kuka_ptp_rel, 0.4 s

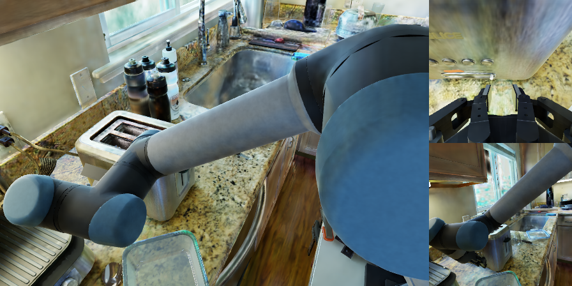R joints -172 -55 89 -120 -126 96, 649 79 69, 2 -58 -81, -100 -5 1, 30. Camera 279 372 628, 34 -70 -63, -90 -44 0

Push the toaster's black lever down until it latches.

PTP_REL {A1 -0.93, A2 -14.99, A3 16.81, A4 -12.38, A5 4.07, A6 -19.84}
GRIP(14.8)
